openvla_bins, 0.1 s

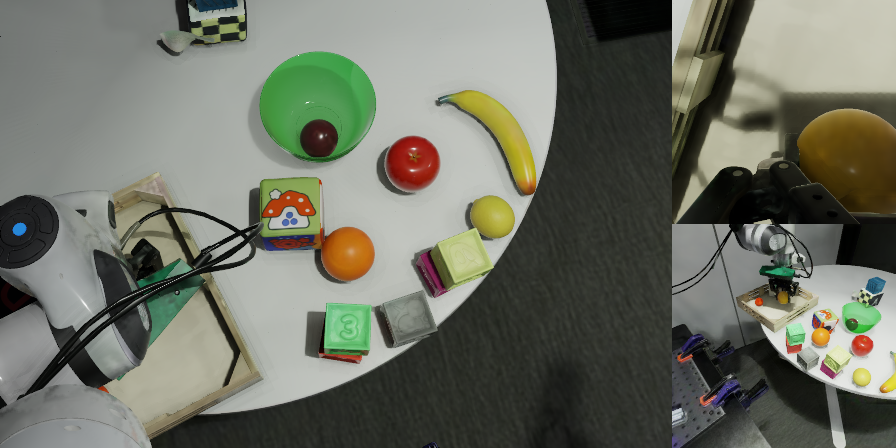R -257 102 1029, 4 28 96, -64 74 -19, 58. Camera 1070, 0 -27 -96

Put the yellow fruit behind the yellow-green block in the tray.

128 129 131 127 128 129 52
